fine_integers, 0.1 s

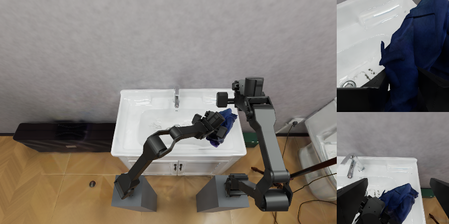R 353 -243 374, 77 1 -64, 2 -100 0, 86. L 355 -190 101, 59 -35 -73, -51 -86 0, 32. Camera -117 28 1015, 52 3 -86, 1 -100 -3
35319,-24291,37401,-28411,-268,-13244,8579,35480,-19046,10054,26567,-7378,10490,3162

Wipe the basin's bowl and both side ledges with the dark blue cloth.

35321,-24292,37418,-28409,-271,-13253,8600,35694,-19082,10338,26557,-7278,10589,0
